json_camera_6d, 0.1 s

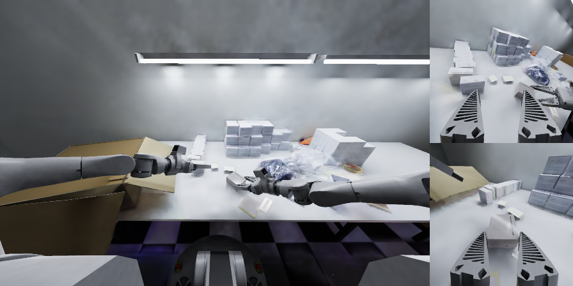R 163 244 769, -53 16 83, 76 -34 56, 90. L -83 135 727, 53 17 83, 84 -2 -54, 118. Base. Camera 654, 0 -86 -50
{"right": {"position": [0.163, 0.244, 0.769], "rotation": [-0.368, -0.928, -0.056, 0.760, -0.336, 0.556], "gripper": 0.090}, "left": {"position": [-0.083, 0.135, 0.727], "rotation": [0.078, -0.986, 0.150, 0.843, -0.015, -0.537], "gripper": 0.118}, "base": [0.000, 0.000, 0.000]}

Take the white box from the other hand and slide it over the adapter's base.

{"right": {"position": [0.162, 0.247, 0.770], "rotation": [-0.368, -0.928, -0.057, 0.760, -0.336, 0.556], "gripper": 0.084}, "left": {"position": [-0.083, 0.135, 0.727], "rotation": [0.079, -0.985, 0.151, 0.843, -0.015, -0.537], "gripper": 0.120}, "base": [0.000, 0.000, 0.000]}
